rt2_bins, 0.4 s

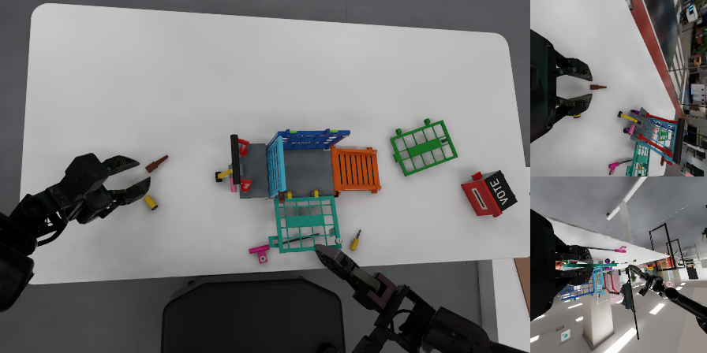R 273 -62 61, 65 75 -14, 20 1 98, 8. L 438 308 28, 43 -57 -70, -80 -60 1, 35. Camera 300 194 843, 15 -18 -97, -3 -98 18

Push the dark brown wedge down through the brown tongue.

0 128 128 128 128 128 128 255 133 123 121 128 128 128 164
